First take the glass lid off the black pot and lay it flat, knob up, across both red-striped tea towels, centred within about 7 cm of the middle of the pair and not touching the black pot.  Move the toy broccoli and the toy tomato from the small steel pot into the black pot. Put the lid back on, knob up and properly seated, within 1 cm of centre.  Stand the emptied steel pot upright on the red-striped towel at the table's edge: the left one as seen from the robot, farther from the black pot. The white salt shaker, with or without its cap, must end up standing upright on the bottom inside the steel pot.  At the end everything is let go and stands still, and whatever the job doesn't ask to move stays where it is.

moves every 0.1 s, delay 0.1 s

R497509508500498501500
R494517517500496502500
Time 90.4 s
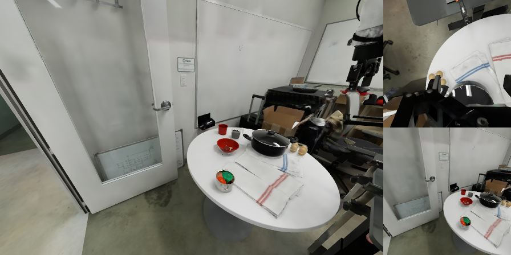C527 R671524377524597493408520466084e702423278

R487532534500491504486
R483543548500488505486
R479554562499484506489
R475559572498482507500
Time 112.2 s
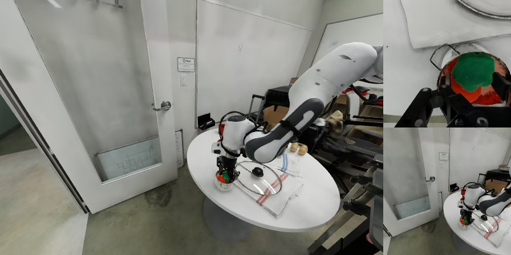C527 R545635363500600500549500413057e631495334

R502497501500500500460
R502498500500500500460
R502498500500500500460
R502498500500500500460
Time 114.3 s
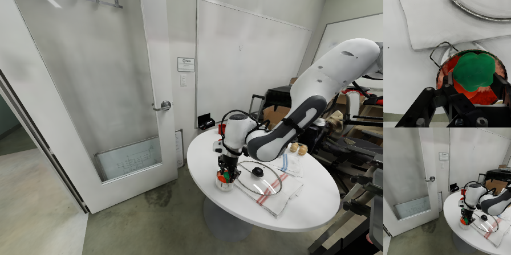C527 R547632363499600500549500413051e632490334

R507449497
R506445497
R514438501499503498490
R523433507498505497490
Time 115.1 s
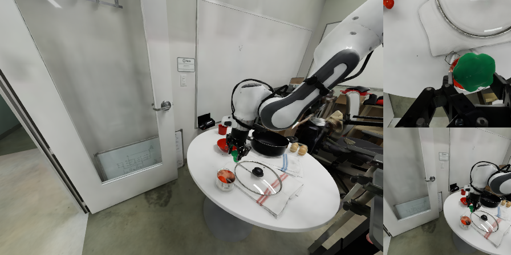C527 R559602375499600503541503409051e644465336

R577494548497506499490
R574497548498505501490
R571497549498505501490
R569496550499504501490
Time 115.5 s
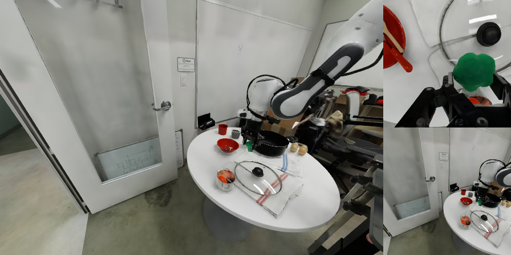C527 R585601391501600501533500405051e656459342

R568495552499504502490
R567495553500504502490
R567495553500505502490
R566496554500505502490
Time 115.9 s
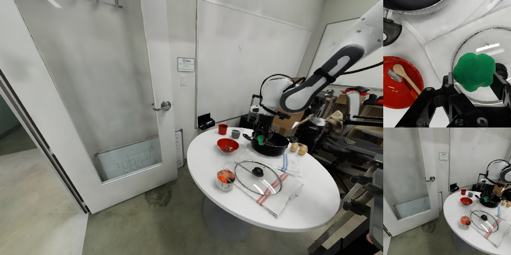C527 R608601408501600500525500403051e668457347

R565496555500504502490
R564496556500504502490
R564497559500504501490
R563498562500504501490
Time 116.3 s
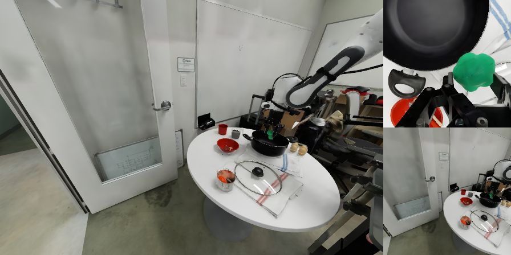C527 R632600423501600501517500402051e678457351

R557513561499504501490
R552528558498504501490
R535557547
R521579538
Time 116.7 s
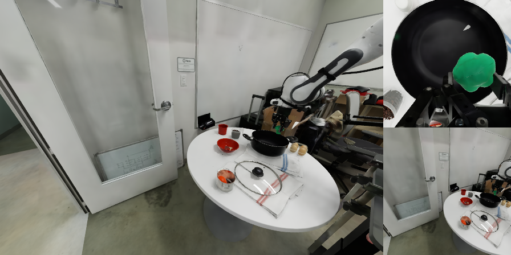C527 R653602438501600502510502401051e686462356

R504587527498498501490
R494587522499497502490
R490574520501496501490
R490561519502496501490
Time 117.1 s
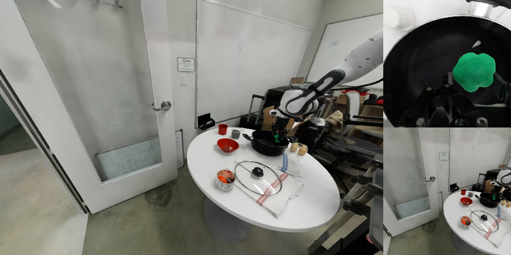C527 R656625440500600498509498400051e687477363

R491544519502496500490
R492532518502496500490
R494523516502496499490
R496518513502496499490
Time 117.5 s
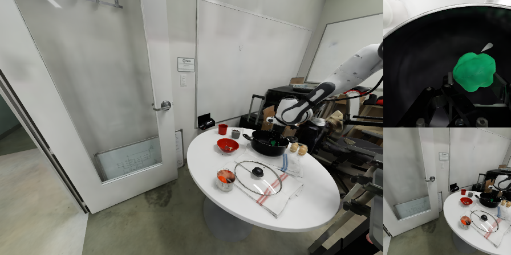C527 R655635441499600498509498400051e686487366

R496515511502496499490
R496512511502497500490
R496510511502497500490
R496509511502497500490
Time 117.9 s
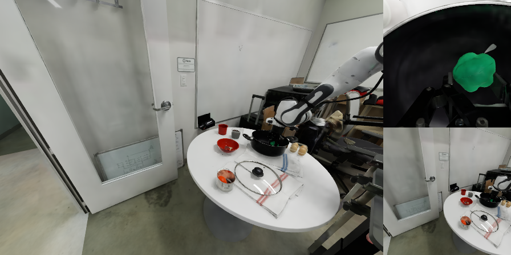C527 R655636441500600499509499400051e686489366

R496509511501497500490
R496509511501497500490
R496508510501497500490
R496506508
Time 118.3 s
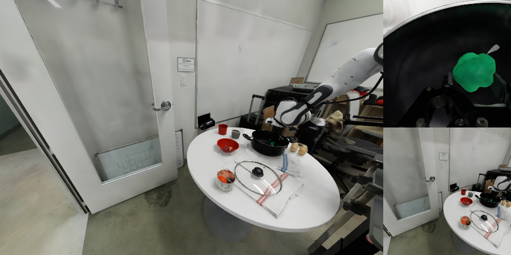C527 R655638442500600499511499401051e686490367

R497502506
R498500504
hold
hold
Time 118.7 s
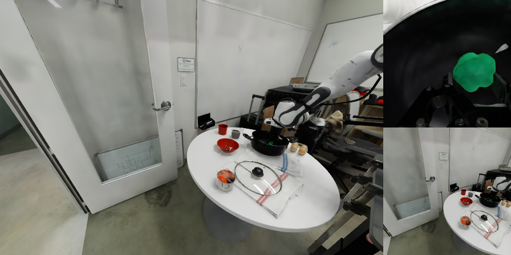C527 R654638444499600501512501401051e685492367

R501500498
R501500497
R501500497
R501500497499500499520
